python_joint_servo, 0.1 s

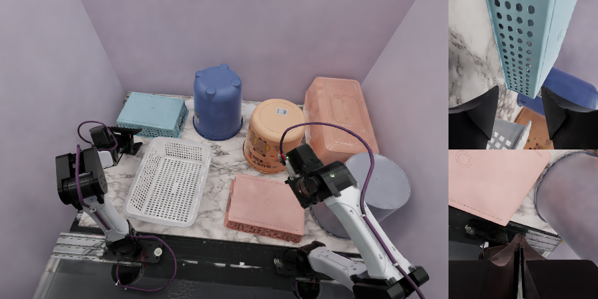R joints 29 63 72 -84 14 -3, 159 -262 219, 32 -9 -94, 47 -85 24, 0. L joints 24 105 48 22 26 -75, 445 388 83, 85 -10 -51, 51 -4 86, 61. Camera -137 -14 939, 54 3 -84, 8 -100 2
right.servo_j([0.508, 1.099, 1.254, -1.472, 0.248, -0.056])
right.gripper.move(0.000)
left.servo_j([0.414, 1.826, 0.844, 0.391, 0.460, -1.310])
left.gripper.move(0.061)

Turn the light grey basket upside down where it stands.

left.servo_j([0.417, 1.809, 0.849, 0.396, 0.475, -1.307])
left.gripper.move(0.062)
